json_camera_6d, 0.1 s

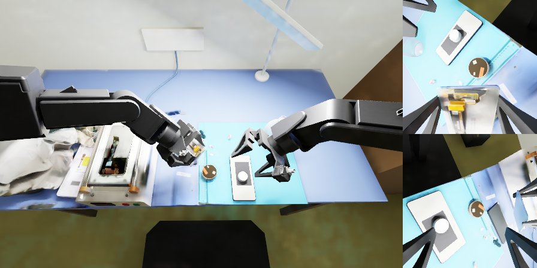R 124 82 489, -65 56 52, -74 -61 -26, 91. L -22 56 515, 58 50 64, -65 76 1, 69. Base. Camera 587, 0 -50 -86
{"right": {"position": [0.124, 0.082, 0.489], "rotation": [-0.173, 0.555, -0.814, -0.744, -0.615, -0.261], "gripper": 0.091}, "left": {"position": [-0.022, 0.056, 0.515], "rotation": [0.483, 0.424, -0.766, -0.652, 0.758, 0.009], "gripper": 0.069}, "base": [0.000, 0.000, 0.000]}

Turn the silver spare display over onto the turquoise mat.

{"right": {"position": [0.121, 0.077, 0.484], "rotation": [-0.188, 0.483, -0.855, -0.659, -0.708, -0.255], "gripper": 0.092}, "left": {"position": [-0.018, 0.053, 0.501], "rotation": [0.448, 0.350, -0.822, -0.574, 0.818, 0.036], "gripper": 0.058}, "base": [0.000, 0.000, -0.001]}
